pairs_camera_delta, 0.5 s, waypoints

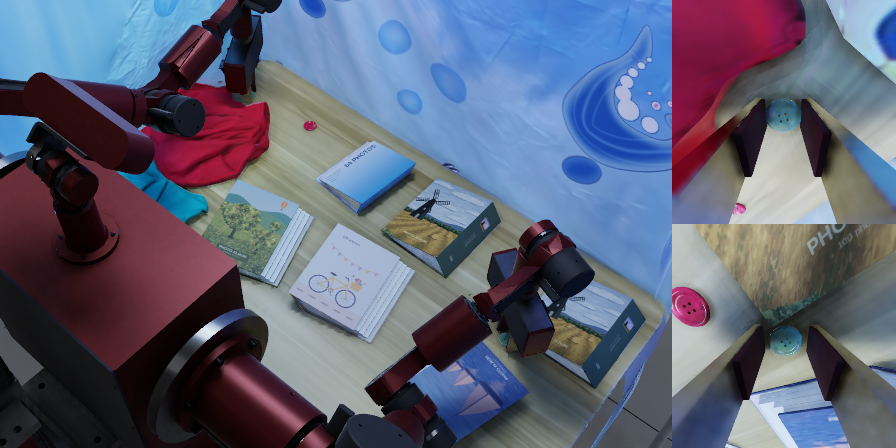R 297 192 1476, 1 60 80, 25 77 -58, 35. L -188 -283 1844, 0 61 79, 15 -78 61, 27. Camera 1300, 0 -61 -79

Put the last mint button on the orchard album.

R: position x=+0 y=+0 z=+0 grip=-3 | L: position x=+7 y=-28 z=-51 rotation rx=-1.4 ry=+1.3 rz=+5.8 grip=-12
